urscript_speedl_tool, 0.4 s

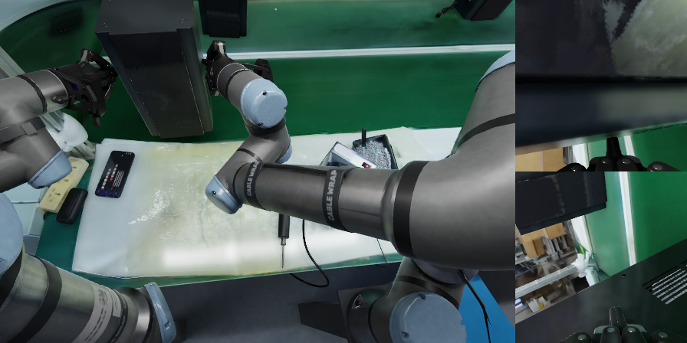R -105 479 554, -45 40 80, -11 86 -50, 1. L -329 495 526, 37 45 81, -10 89 -45, 0. Camera 753, 4 89 45, 100 -5 0

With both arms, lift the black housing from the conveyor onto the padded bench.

speedl(in_tool([0.008, 0.027, -0.049, 0.05, 0.10, 0.06]), a=5) # right
rq_move(254) # right
speedl(in_tool([0.028, 0.011, -0.005, -0.01, 0.13, 0.06]), a=5) # left
rq_move(255) # left
